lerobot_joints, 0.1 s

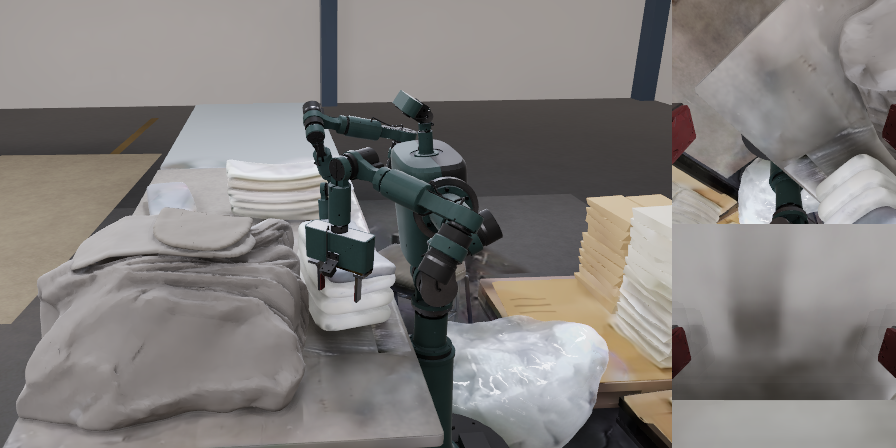R joints 18 101 57 121 103 45 -25, 241 -405 34, -5 16 -99, -99 -12 3, 85. L joints -67 27 32 -121 -126 96 -104, 299 438 350, 0 -6 -100, 77 -64 4, 85. Camera 441 1714 971, -10 -93 -34, -99 11 0
{"right_j1.pos": 18.3, "right_j2.pos": 100.6, "right_j3.pos": 57.3, "right_j4.pos": 121.1, "right_j5.pos": 103.2, "right_j6.pos": 44.5, "right_j7.pos": -24.6, "right_grip.pos": 99, "left_j1.pos": -67.0, "left_j2.pos": 26.8, "left_j3.pos": 32.0, "left_j4.pos": -121.3, "left_j5.pos": -126.0, "left_j6.pos": 95.6, "left_j7.pos": -103.8, "left_grip.pos": 99}

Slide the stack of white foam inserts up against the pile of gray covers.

{"right_j1.pos": 18.5, "right_j2.pos": 102.3, "right_j3.pos": 59.0, "right_j4.pos": 122.4, "right_j5.pos": 105.9, "right_j6.pos": 44.0, "right_j7.pos": -24.5, "right_grip.pos": 100, "left_j1.pos": -66.8, "left_j2.pos": 24.3, "left_j3.pos": 32.5, "left_j4.pos": -123.4, "left_j5.pos": -125.0, "left_j6.pos": 95.4, "left_j7.pos": -106.5, "left_grip.pos": 100}
